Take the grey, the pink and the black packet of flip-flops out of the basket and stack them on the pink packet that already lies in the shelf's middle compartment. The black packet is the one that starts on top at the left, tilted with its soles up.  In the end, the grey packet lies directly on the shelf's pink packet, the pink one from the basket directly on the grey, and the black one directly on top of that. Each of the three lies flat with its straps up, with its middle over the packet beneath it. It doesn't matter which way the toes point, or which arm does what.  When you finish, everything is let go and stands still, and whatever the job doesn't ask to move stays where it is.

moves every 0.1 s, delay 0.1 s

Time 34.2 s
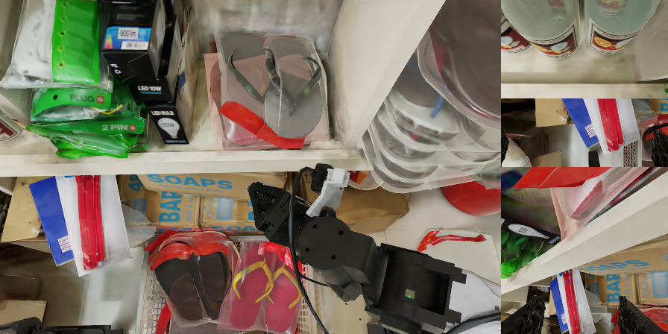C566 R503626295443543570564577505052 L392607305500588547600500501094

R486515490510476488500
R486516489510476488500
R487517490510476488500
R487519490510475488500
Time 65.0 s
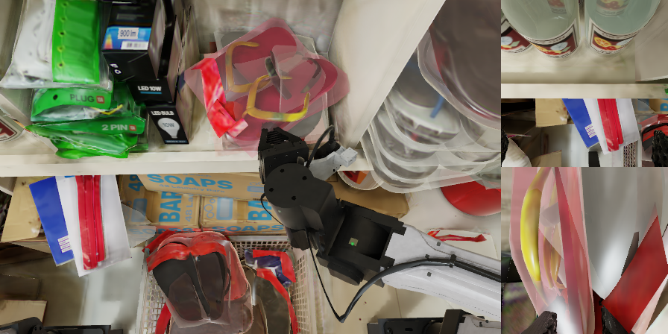C566 R506619321477527594509596475024 L392607305500588547600500501094

R496497498
R497497498
R497497498
R497496498500498501516
R497495498500499501516
R497494498500499501514
R497494498
R497494499
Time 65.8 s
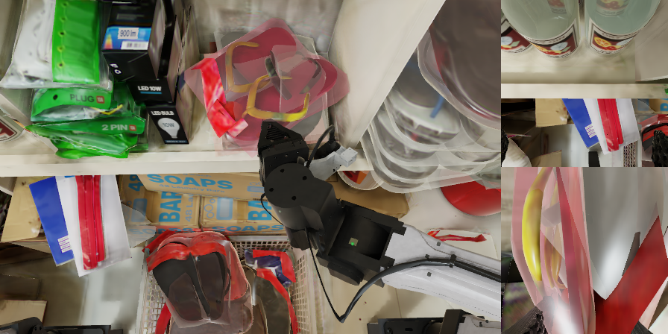C566 R506618321477526594508596475038 L392607305500588547600500501094

R497494499
R500500500500500500500
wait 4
R497498498499498500500
R495495497
R495495497
R496495498
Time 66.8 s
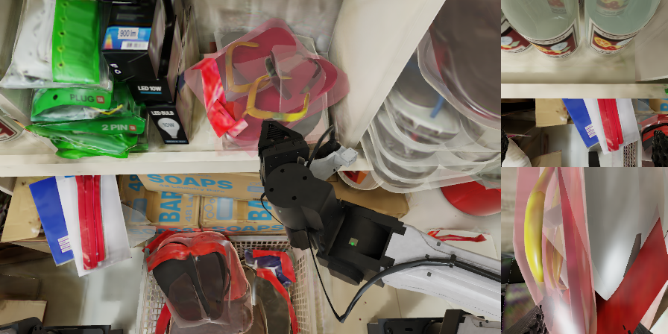C566 R506618321477526594508597475038 L392607305500588547600500501094

R497496499
R497497498
R497497498
R497497498
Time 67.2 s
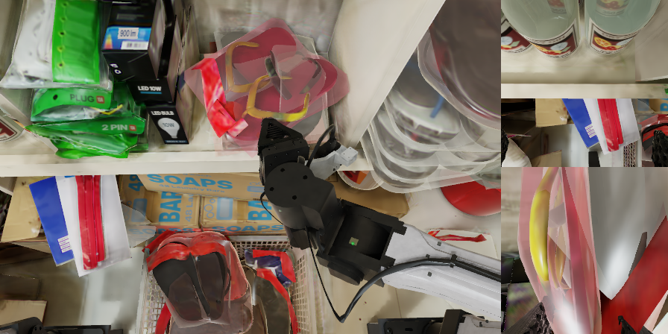C566 R506617321477526594507597475038 L392607305500588547600500501094

R498499498
R498500498
R498500499
R498500499
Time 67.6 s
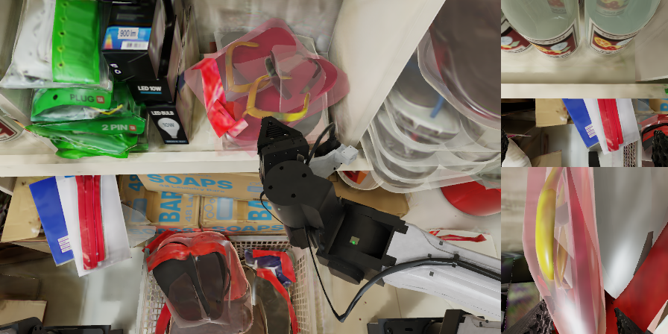C566 R506617321477527594509596475038 L392607305500588547600500501094

R498500499
R498500499
R498500499
hold
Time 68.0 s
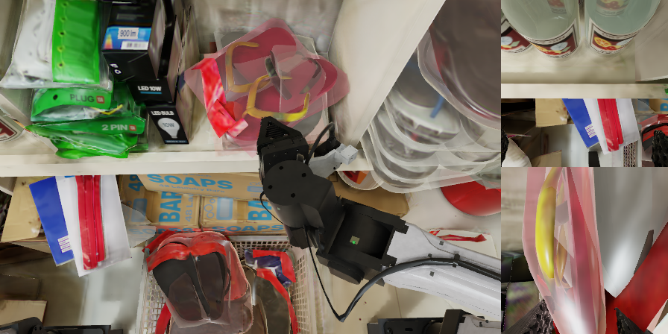C566 R506617321477527593509596474038 L392607305500588547600500501094

R502498488500497501500
R506497477500495501500
R510496464500492500500
R514498457500491499500
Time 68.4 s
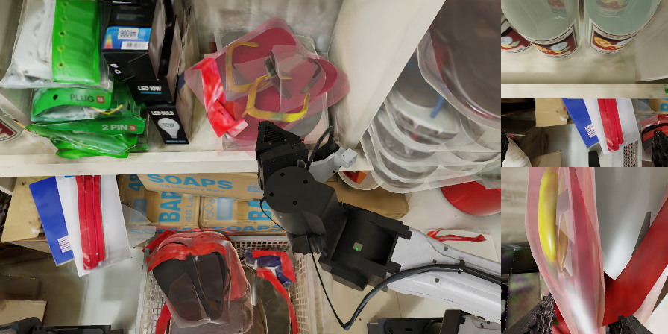C566 R505615315471526592509596475038 L392607305500588547600500501094

R514502460500491498500
R506519466500488493500
R499535471500485489500
R497535480501487489500
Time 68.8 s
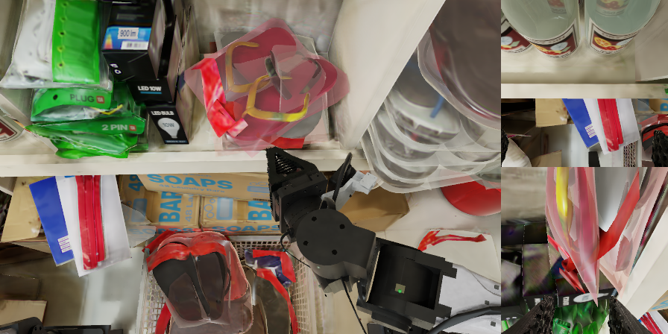C566 R507617303461527588513596476038 L392607305500588547600500501094

R492534483503484490500
R489528484504481493500
R490521486504484495500
R489522485505482495500
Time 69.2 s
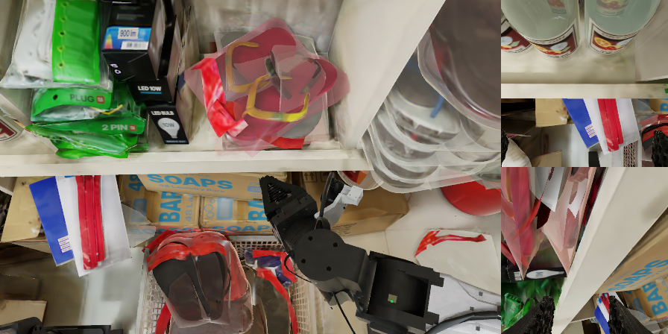C566 R505630298451534580529593478038 L392607305500588547600500501094

R487524485506480495500
R490522488506484495500
R489526487506482494500
R488531487506480493500
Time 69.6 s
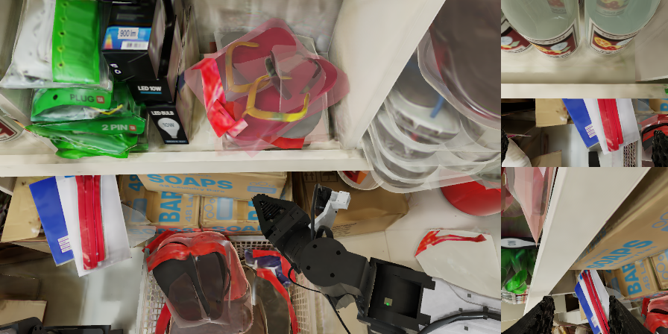C566 R502636293440535572536592485038 L392607305500588547600500501094

R491530490505484494500
R492534489505482493500
R491533489506481493500
R494527492505484495500
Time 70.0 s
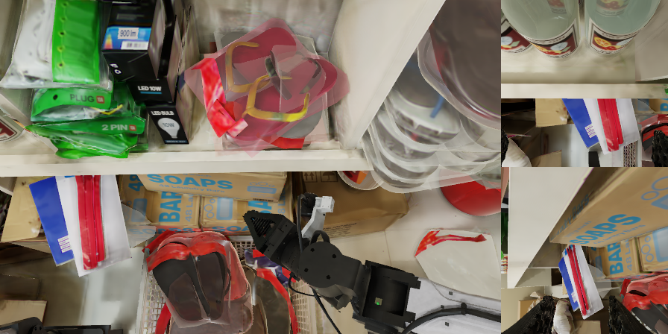C566 R499646289432539561546589494038 L392607305500588547600500501094

R494531490505482494505
R494532488506480494505
R496527491506484496500
R497531488506482495500
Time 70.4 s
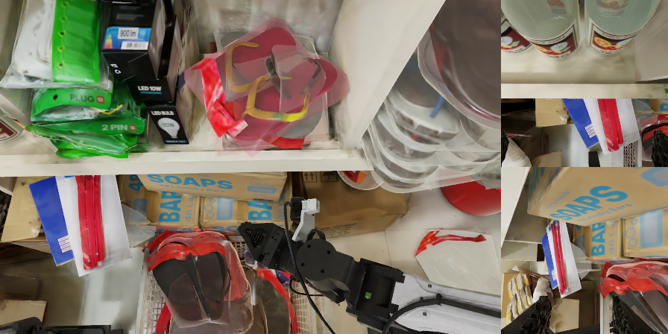C566 R498657285426545550554584503043 L392607305500588547600500501094

R497531487506480495500
R498525490506483496500
R499530488506481495500
R499532486507479495500
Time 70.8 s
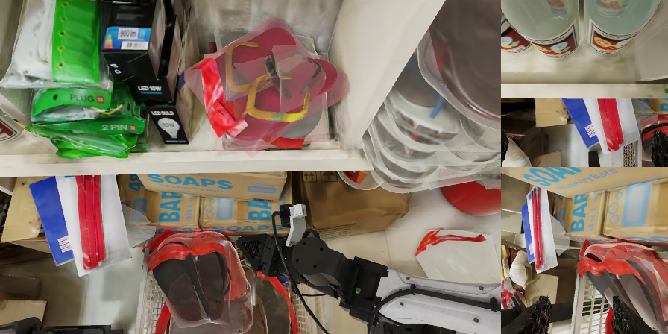C566 R496666282422550538558580513043 L392607305500588547600500501094

R500527489506483497500
R502531487506481496500
R501531485506479496500
R502525489506483497500
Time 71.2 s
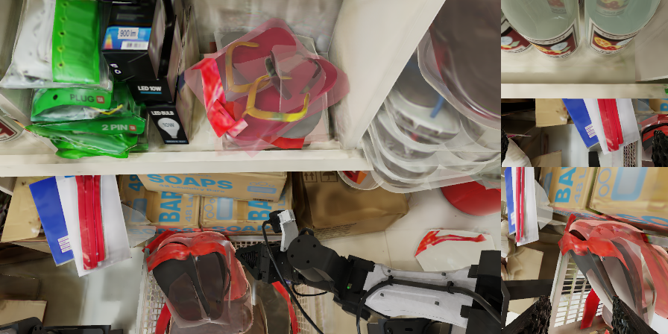C566 R496677278420555525560576525043 L392607305500588547600500501094

R502529487506481497500
R500529487507479498500
R500526490506482499500
R499526490506481499500
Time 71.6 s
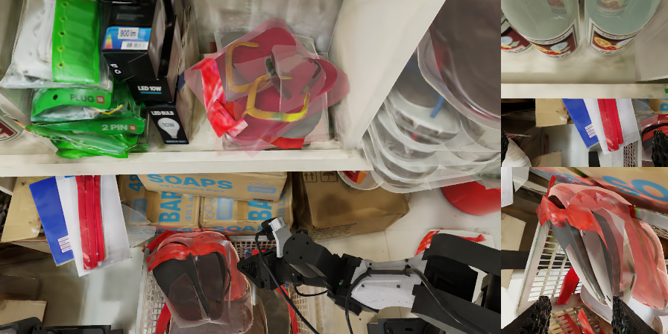C566 R498689274422562512562570536043 L392607305500588547600500501094

R495520492507481501500
R495522493507481501500
R498515495506486502500
R499513496505488502500
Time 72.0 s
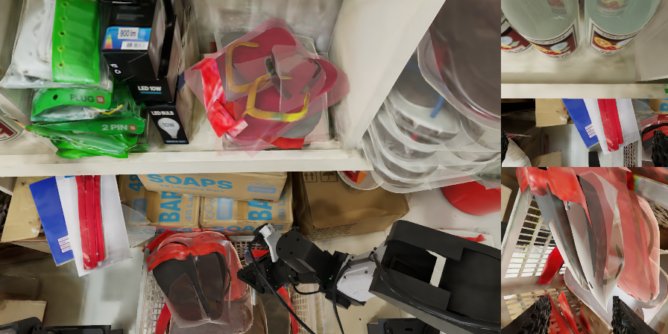C566 R497697271423564501557567547043 L392607305500588547600500501094

R499511497505489502500
R499513498504489502500
R500513498504490502500
R502512498503492502500
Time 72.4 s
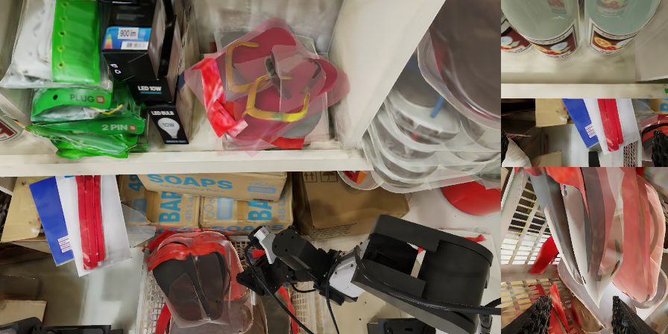C566 R496700270424565496553566553043 L392607305500588547600500501094

R502511498503492502500
R501509499503493502500
R501509499503493502500
R502509499503494501500
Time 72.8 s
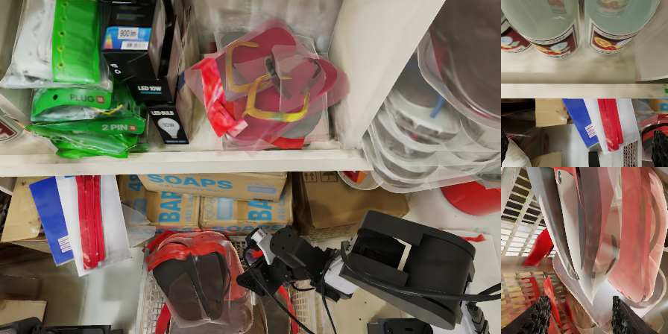C566 R495703270424565492550565556043 L392607305500588547600500501094

R503508499502495501500
R504506499502496501500
R505505499501497501500
R506505499
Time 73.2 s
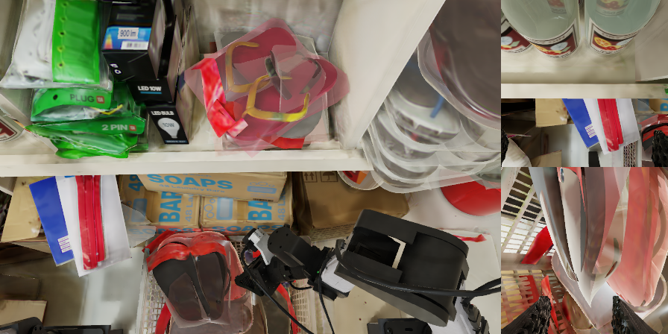C566 R495704270424565491548565559043 L392607305500588547600500501094

R506505499
R506505499
R505504499
R503502499
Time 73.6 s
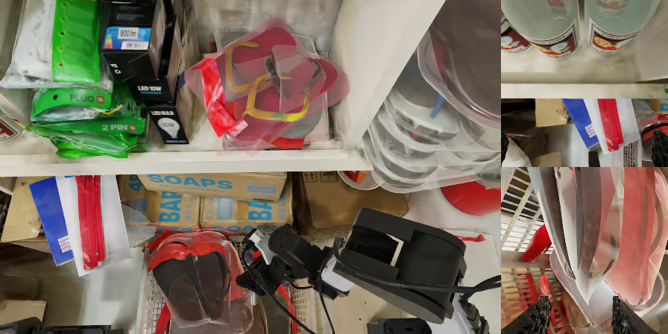C566 R496705270424565491548565559043 L392607305500588547600500501094

R502501498
R503501498
R503501499
R502501499
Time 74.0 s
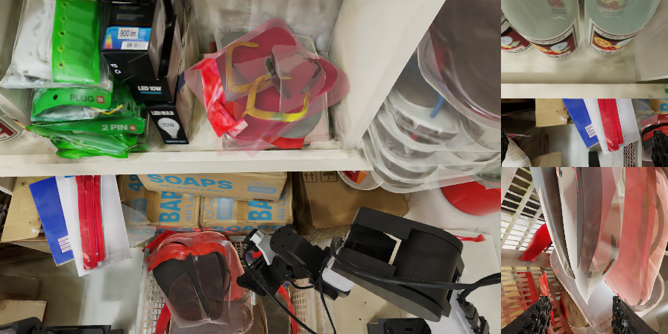C566 R496705269424564490547565560043 L392607305500588547600500501094

hold
hold
R490508498
R480515497
R471520497500502500500
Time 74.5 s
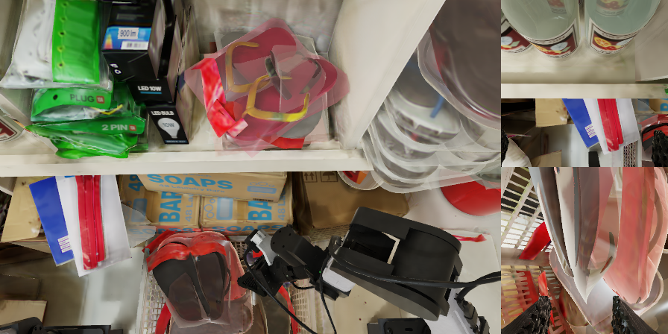C566 R496708269425565489547565560043 L392607305500588547600500501094

R467516498
R473508501501504501500
R478505504501505501500
R480506506501505501500
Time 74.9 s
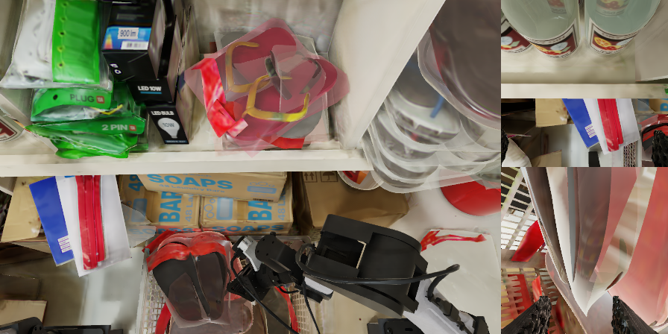C566 R489713267425565488546565560043 L392607305500588547600500501094

R483505505501504501500
R484506503501504500500
R484504503501504500500
R483504503501503500500
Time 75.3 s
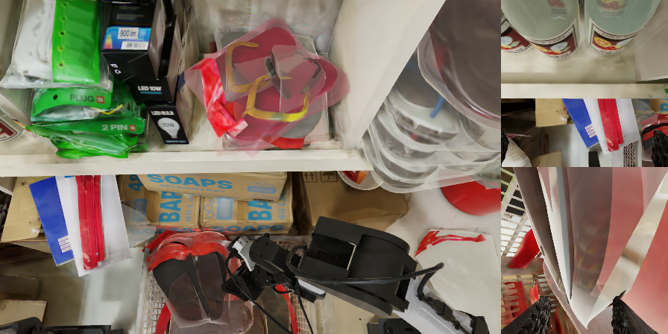C566 R485715267424564488547565560043 L392607305500588547600500501094

R487503503501503500500
R489504503501504500500
R488505503501504500500
R486505502501503500500
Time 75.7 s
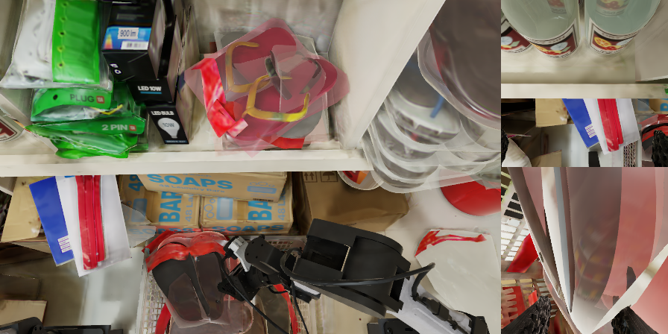C566 R484717267424564489547565560043 L392607305500588547600500501094

R486504503501503500500
R488502504501503500500
R491501503501504500500
R493501502500503499500
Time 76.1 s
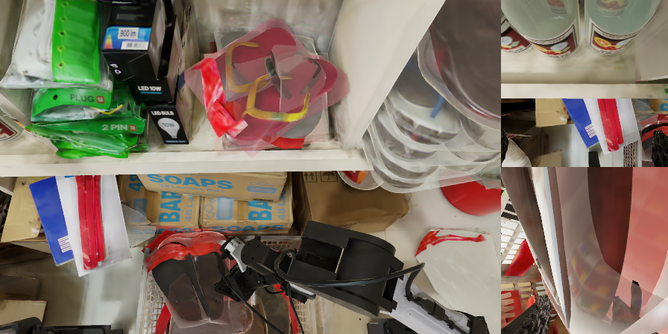C566 R482718267424564489546565560043 L392607305500588547600500501094

R493500502500503499500
R493500503500503500500
R494500503500503500500
R495501502
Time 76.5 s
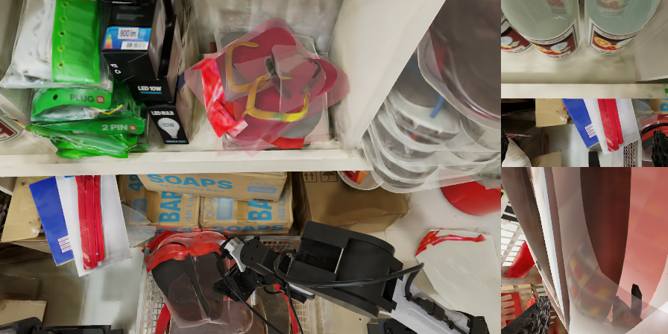C566 R481718267424564490547566559043 L392607305500588547600500501094

R497501501
hold
hold
hold
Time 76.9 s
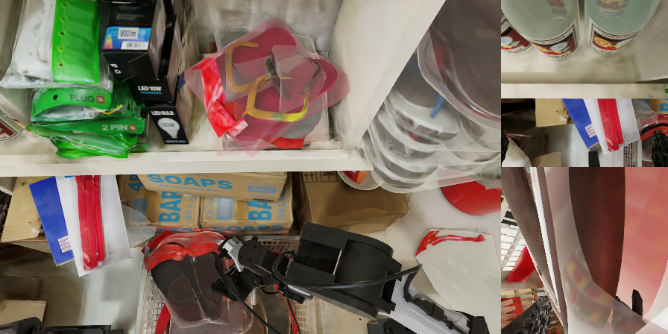C566 R480718267423564490547566559043 L392607305500588547600500501094

hold
R500501500501500499460
R500500500501500499460
R500499499500500500470
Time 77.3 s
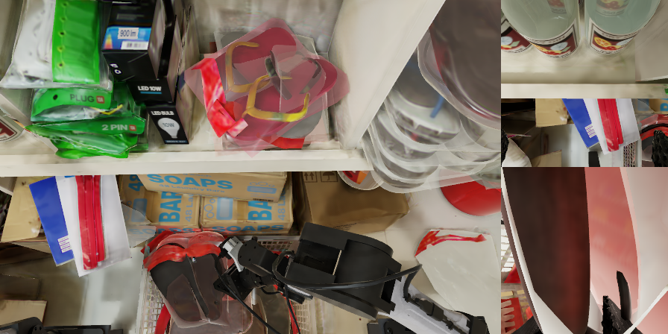C566 R480718268424564491548565559030 L392607305500588547600500501094

R500500499500500500471
R500499499500499500471
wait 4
R501493496
R503486493
R506476489
R508468486
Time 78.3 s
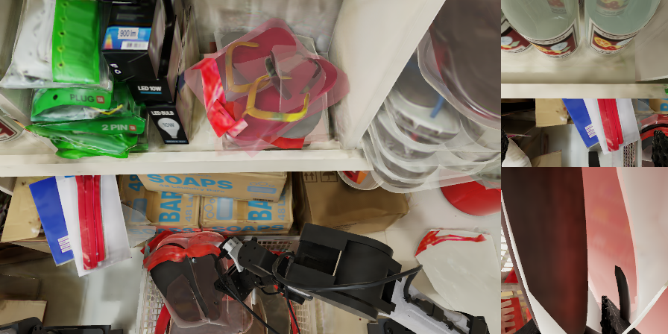C566 R480717266424564491548565559028 L392607305500588547600500501094

R511458485
R511449489500502501474
R512436493500503503475
R512425495501502505476
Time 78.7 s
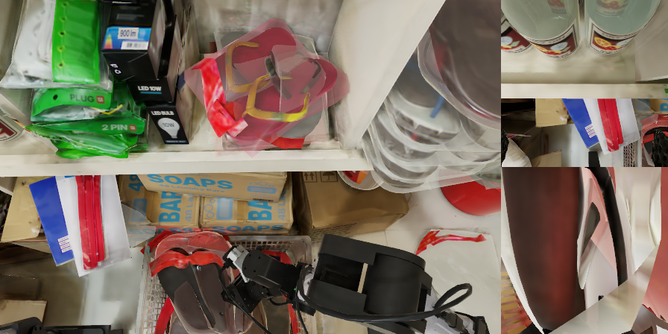C566 R486707260427568489550563559024 L392607305500588547600500501094

R514419498501502505477
R518420498501501504490
R515447499
R512475500
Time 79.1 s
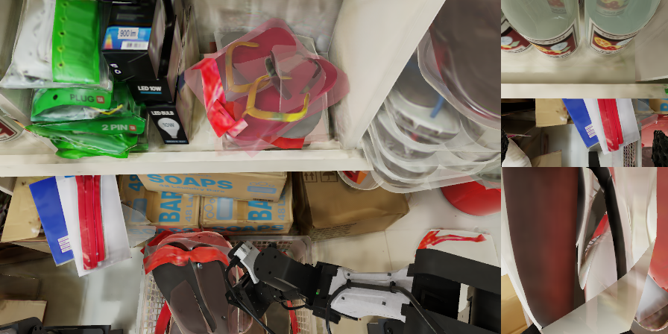C566 R488681259423563492546565560023 L392607305500588547600500501094

R510498500
R509503500
R505497501
R502494502500501503490
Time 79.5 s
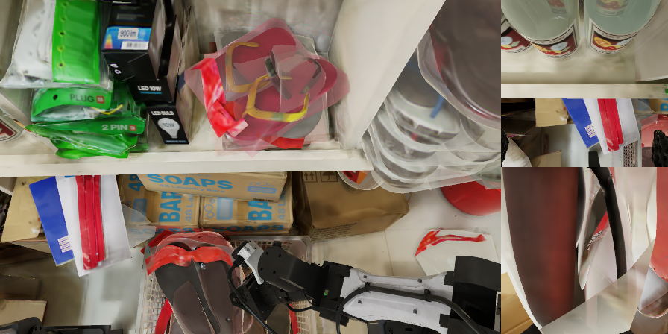C566 R491682258426567490550564559023 L392607305500588547600500501094

R500493502500500504490
R497490503501500505490
R494488504501500505490
R494488502501500505490
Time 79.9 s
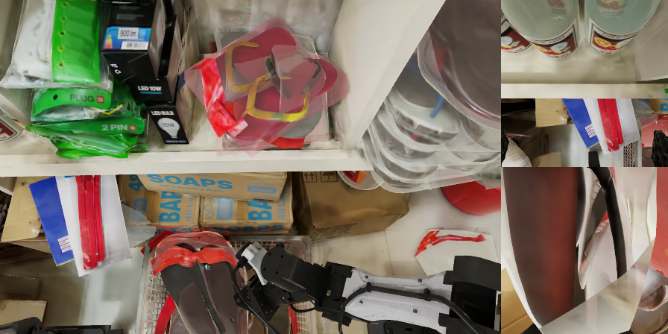C566 R493683258427568491551563558023 L392607305500588547600500501094

R493489501501500505490
R494491501501499504490
R497496500
R499498499
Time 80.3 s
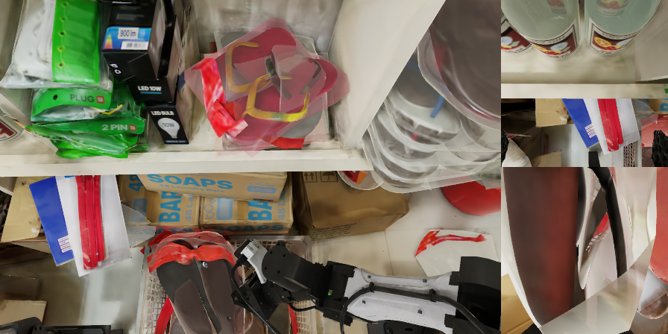C566 R491681259425565491549564559023 L392607305500588547600500501094

hold
hold
hold
hold
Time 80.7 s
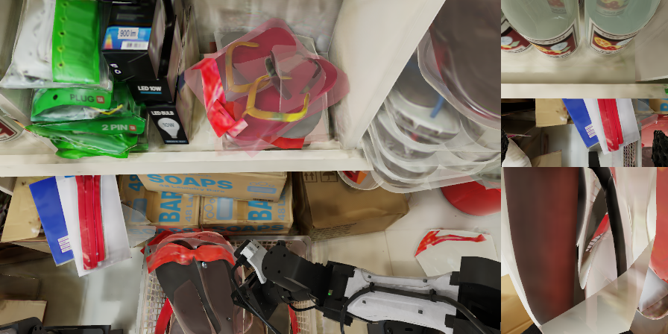C566 R491681258424565491548565559023 L392607305500588547600500501094

R502491498503497494490
R504481495506493487490
R507472494509490482490
R511471494512488478490
R523479491513488473490
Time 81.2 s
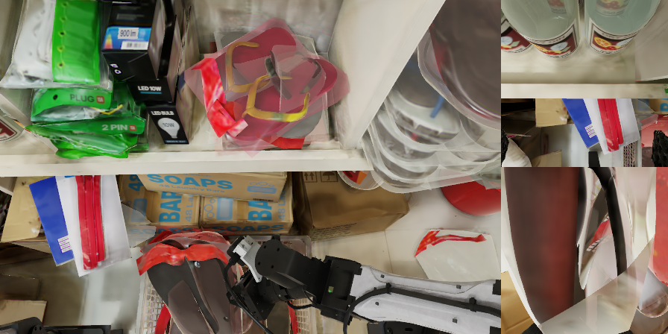C566 R488667259427568491545558567023 L392607305500588547600500501094

R534487489514488468490
R541488491515488466490
R542483493517488468490
R543476496519488470490
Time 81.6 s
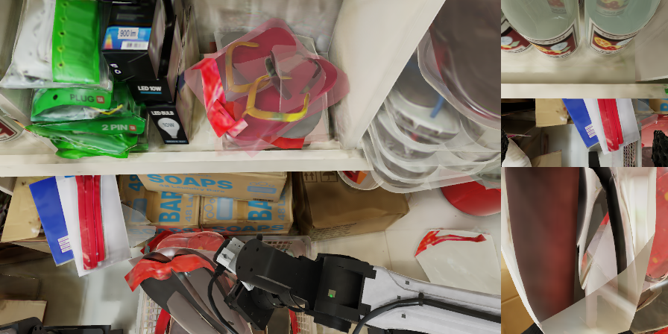C566 R491657256443582493546539580023 L392607305500588547600500501094

R544472498520488472490
R544469501522488474490
R545468503523488475490
R545466505525488477490
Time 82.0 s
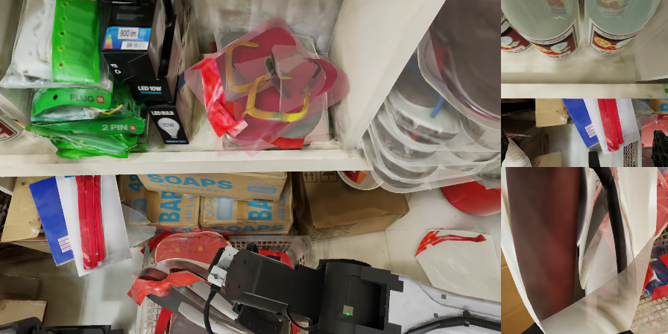C566 R497644255455589502539518590023 L392607305500588547600500501094

R544463507526488478490
R542460509527489481490
R541457511528489483490
R540456513529489485490
